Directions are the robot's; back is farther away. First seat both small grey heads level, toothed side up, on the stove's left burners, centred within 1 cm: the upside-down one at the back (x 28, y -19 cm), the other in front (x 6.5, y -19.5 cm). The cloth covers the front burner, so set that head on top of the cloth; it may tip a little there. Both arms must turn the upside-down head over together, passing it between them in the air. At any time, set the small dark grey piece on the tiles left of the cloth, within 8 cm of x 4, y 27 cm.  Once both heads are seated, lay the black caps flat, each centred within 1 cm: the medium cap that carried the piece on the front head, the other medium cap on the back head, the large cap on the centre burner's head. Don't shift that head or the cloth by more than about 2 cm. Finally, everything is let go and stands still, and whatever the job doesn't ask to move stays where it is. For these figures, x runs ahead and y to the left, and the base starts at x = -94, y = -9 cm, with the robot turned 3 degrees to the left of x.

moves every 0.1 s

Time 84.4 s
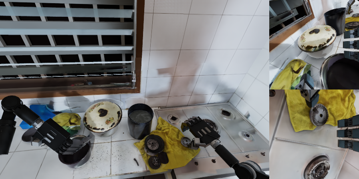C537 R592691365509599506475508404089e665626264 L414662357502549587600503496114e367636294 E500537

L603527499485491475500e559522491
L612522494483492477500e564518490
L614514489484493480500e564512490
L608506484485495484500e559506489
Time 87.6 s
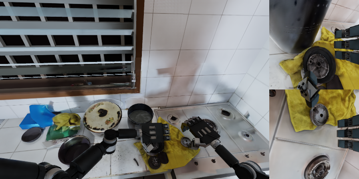C537 R592691365509599506475508404089e665626264 L531687360480589541572485567084e436630288 E500537

L498507499500499500505
L499506500
L499506500
L499505501
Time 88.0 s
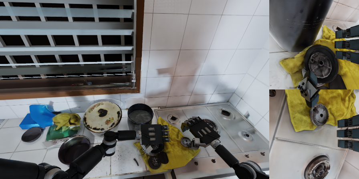C537 R592691365509599506475508404089e665626264 L530689360480589541572485568086e436631288 E500537

L499505501e495500506
L499505500e495501505
L500503501
L499503501
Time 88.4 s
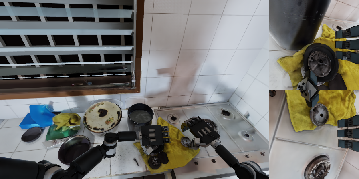C537 R592691365509599506475508404089e665626264 L531691359481590540572485568086e436630289 E500537

L499503501
L500503501
L500502501
L500502501
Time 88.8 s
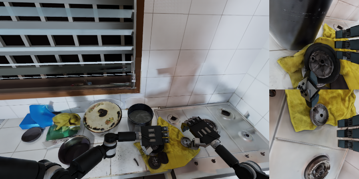C537 R592691365509599506475508404089e665626264 L530693359480589540572485568086e436630290 E500537

L500502500
L500502500
L500502501
L500502500
